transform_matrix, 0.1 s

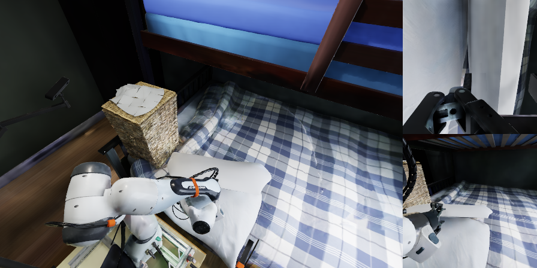R 365 -192 301, 80 28 -54, 53 13 84, 65. Camera -107 -417 1258, 58 38 -72, 56 -83 0
matrix: -0.302 0.526 0.795 0.365 0.952 0.125 0.278 -0.192 0.047 0.841 -0.539 0.301; gripper: 0.065

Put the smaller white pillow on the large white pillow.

matrix: -0.290 0.541 0.790 0.374 0.956 0.133 0.260 -0.201 0.036 0.831 -0.556 0.294; gripper: 0.064
